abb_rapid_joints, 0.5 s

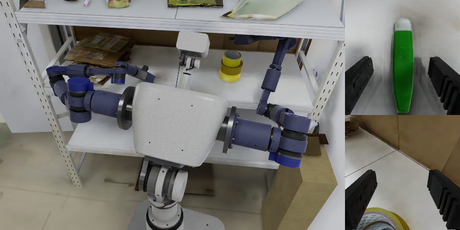R joints 9 95 98 -80 44 91 -43, 846 -105 215, 48 77 -42, 85 -53 -1, 43. L joints -28 41 -12 -136 -39 82 -71, 603 305 24, 68 -17 -71, -25 -97 0, 47. Base. Camera -604 -211 981, 69 22 -69, 30 -96 0
T_ROB_R: MoveAbsJ [8.8,95.1,97.7,-79.8,44.2,90.7,-42.9], vmax, fine, tool0;
T_ROB_R: g_MoveTo 43.1;
T_ROB_L: MoveAbsJ [-28.0,40.9,-12.2,-135.5,-39.0,81.9,-70.7], vmax, fine, tool0;
T_ROB_L: g_MoveTo 47.0;
Set_base [0.0,0.0,0.0];

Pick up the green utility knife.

T_ROB_R: g_MoveTo 44.1;
T_ROB_L: MoveAbsJ [-27.2,40.6,-12.0,-135.5,-38.1,80.9,-70.3], vmax, fine, tool0;
T_ROB_L: g_MoveTo 0.0;
